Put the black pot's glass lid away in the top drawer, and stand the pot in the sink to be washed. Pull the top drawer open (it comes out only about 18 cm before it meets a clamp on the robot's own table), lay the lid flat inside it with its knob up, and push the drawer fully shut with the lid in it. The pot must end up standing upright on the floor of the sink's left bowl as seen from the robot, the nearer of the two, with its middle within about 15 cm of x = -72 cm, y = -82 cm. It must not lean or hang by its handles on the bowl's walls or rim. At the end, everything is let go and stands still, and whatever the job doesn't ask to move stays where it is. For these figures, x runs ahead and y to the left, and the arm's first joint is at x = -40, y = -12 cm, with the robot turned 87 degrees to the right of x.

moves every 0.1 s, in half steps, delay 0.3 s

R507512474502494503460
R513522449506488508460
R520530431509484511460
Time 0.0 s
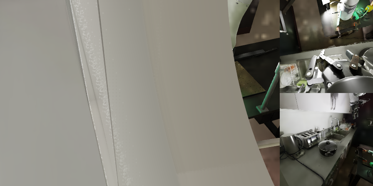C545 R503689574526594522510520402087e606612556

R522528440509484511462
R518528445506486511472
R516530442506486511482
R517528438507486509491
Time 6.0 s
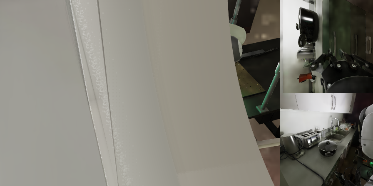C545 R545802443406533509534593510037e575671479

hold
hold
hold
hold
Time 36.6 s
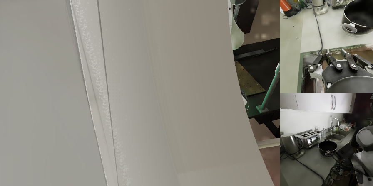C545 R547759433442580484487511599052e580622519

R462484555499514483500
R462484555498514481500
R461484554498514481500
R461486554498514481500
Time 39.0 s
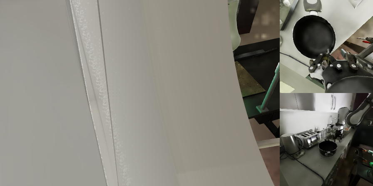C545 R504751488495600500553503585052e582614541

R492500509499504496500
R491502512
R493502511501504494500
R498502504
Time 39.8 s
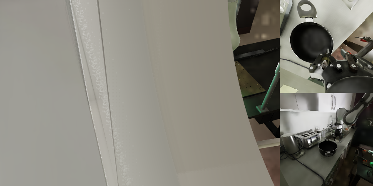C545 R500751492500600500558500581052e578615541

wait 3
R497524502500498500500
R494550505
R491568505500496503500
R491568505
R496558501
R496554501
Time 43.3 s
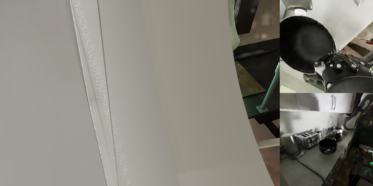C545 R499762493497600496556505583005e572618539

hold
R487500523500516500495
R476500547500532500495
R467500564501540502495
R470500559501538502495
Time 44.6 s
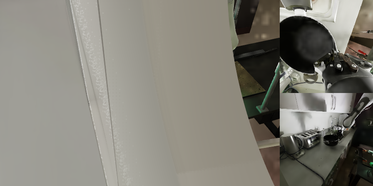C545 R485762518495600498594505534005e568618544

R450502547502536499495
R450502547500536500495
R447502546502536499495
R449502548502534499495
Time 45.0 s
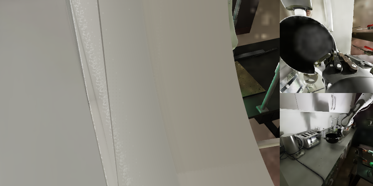C545 R475762529495600500600505507005e563621545

R450502547502532499495
R447502546500532500495
R449504548502526499495
R449506548502520499495
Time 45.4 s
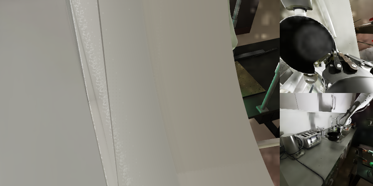C545 R465762539495600501598505481005e557624546

R450506547502516499495
R450506549502514499495
R450506549502512499495
R449506548500510500495
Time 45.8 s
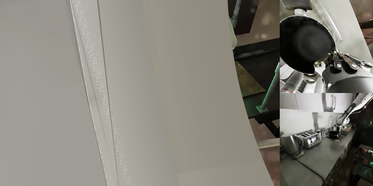C545 R454763549495600502593505465005e551628548

R451510548500508500495
R453512550500508497495
R455526546502508499495
R455536540502506499495
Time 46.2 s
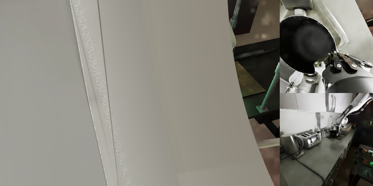C545 R444764559495600502590506457005e544634550

R469554529
R479564519502502499495
R491570507
R497570502
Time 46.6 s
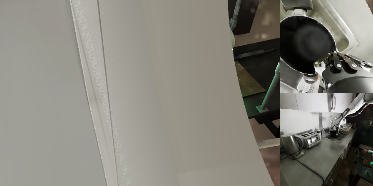C545 R436771567496600503588505453005e537642552

R498570501
R500568503
R497570502
R497570502
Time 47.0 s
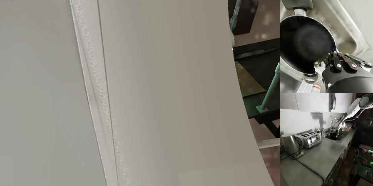C545 R435785567496600503588505453005e530651553

R497570502
R498564504
R498542501
R498532501
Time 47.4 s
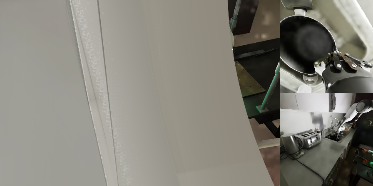C545 R435798567496600503588505453005e526658554

R498528501
R500534503
R501534504
R500522503
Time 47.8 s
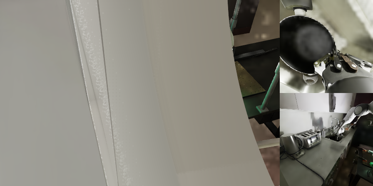C545 R435807567496600503588505453005e523665554

R498514501
R500516503
R500518503
R501520504
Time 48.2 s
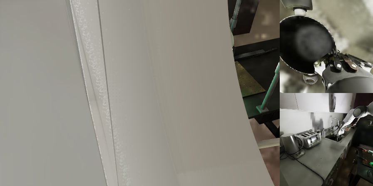C545 R435812567496600503588505453005e522669555

R500516503
R501510502
R501506502
R504504502
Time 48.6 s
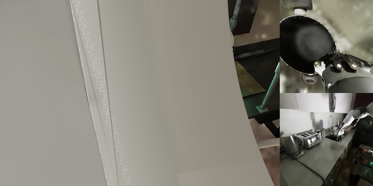C545 R435815568496600503588505453005e521671555

R504504502
R504504502
R504504502
R504504502
R503504500
R501504502
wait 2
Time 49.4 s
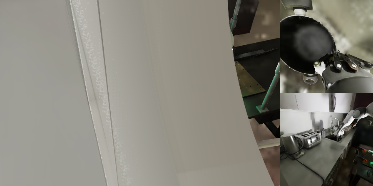C545 R435815568496600503588505453005e521672555

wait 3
R500502500500500500531
R500502500500500500531
R502500499500500500530
R500496497498500501521
R500458497497500500512
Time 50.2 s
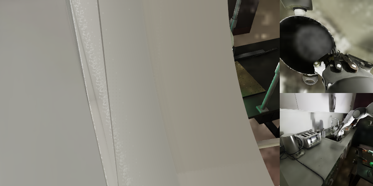C545 R435816568496600503588505453016e521672555

R503426498
R506400498499500498540
R512402499500500497540
R520406500502500499539
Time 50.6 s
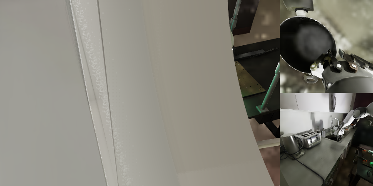C545 R434812568495600503588506453037e522669555

R524400499500500500529
R530390497500500500520
R532392498499500498511
R532396498
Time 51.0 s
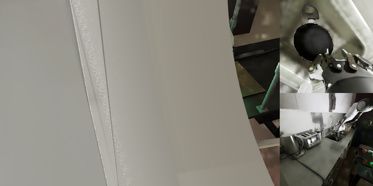C545 R436788568495600503588506453067e530652554

R530396499
R520438500
R509482498
R502516499
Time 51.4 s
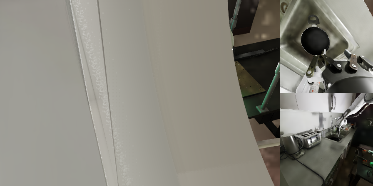C545 R442765568495600502588505452079e540638554

R498508501
R500494500
R502496499
hold
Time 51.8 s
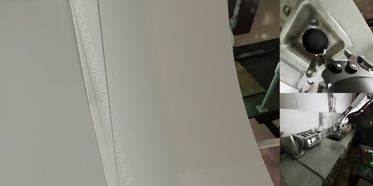C545 R443764568496600502588505452079e543635554

hold
hold
hold
hold
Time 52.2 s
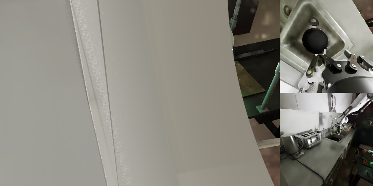C545 R443763567496600502588505453079e543634554

hold
hold
hold
hold
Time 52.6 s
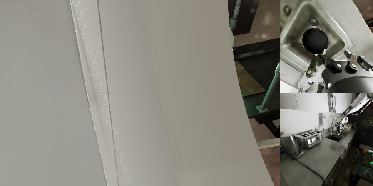C545 R443763567496600502588505453079e543634554

hold
hold
hold
hold
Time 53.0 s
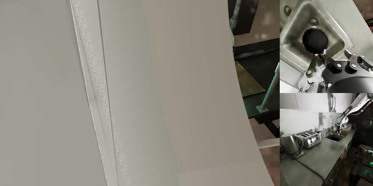C545 R443763567496600502588505453079e543634554

hold
hold
hold
hold
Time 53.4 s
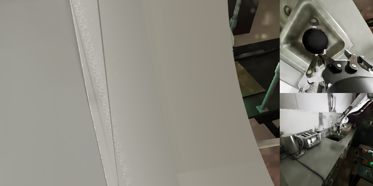C545 R443763567496600502588505453079e543634554

done
